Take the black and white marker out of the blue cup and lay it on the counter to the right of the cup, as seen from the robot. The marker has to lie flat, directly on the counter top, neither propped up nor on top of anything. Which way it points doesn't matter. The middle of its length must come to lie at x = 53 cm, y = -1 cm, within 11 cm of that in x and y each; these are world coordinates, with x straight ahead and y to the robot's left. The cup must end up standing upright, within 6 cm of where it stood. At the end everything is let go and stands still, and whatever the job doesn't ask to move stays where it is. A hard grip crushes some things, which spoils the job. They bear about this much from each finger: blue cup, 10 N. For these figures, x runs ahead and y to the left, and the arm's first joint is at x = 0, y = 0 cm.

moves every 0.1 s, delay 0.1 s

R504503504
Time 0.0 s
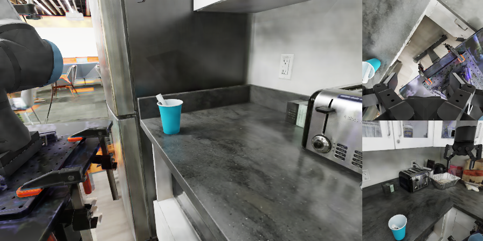C520 R474476360495600500446497416085

R515512516502498501500
R528525536505495503500
R537540557507492505500
R538554578507491507500
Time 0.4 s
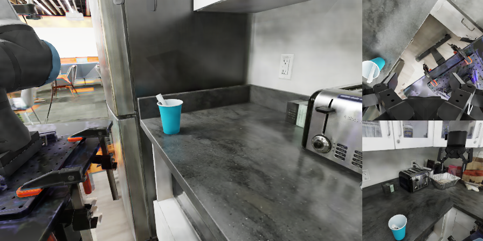C520 R481482368493600503450499414085

R532566595507490509500
R519576607506490510500
R502581610505490511500
R485581605504491511500
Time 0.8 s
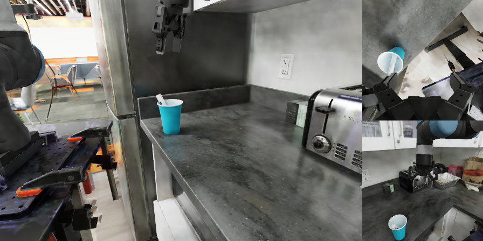C520 R492506403481598510461502408085

R475573591503492510500
R472560570501494508500
R478539543500496505500
R488518519500498503500
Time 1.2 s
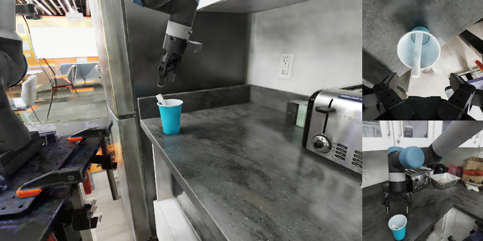C520 R485529432470595511469501405085

R496504505
hold
hold
R499502500
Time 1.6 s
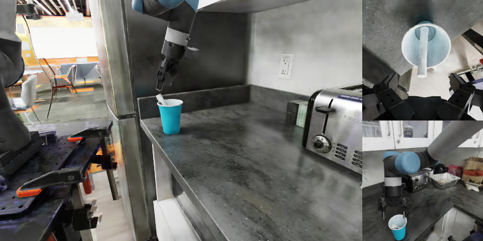C520 R482533437468594511471501404085

R499502500
hold
hold
hold
R497503501500501500460
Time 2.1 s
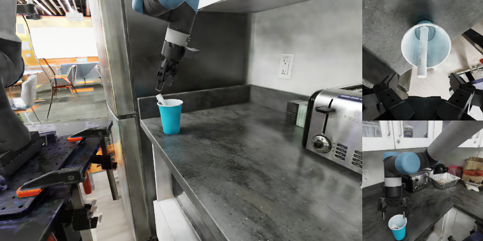C520 R482534437468594510470501404085

R495505502500502500460
R495506502500503500460
R496506502500502500472
R496506502500502500487
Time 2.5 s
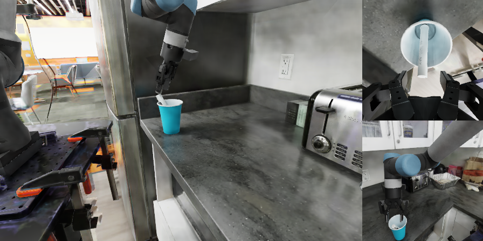C520 R481535437468594511468501405049

R496507502
R496506501500502500500
R496506501
R496505501500502500500
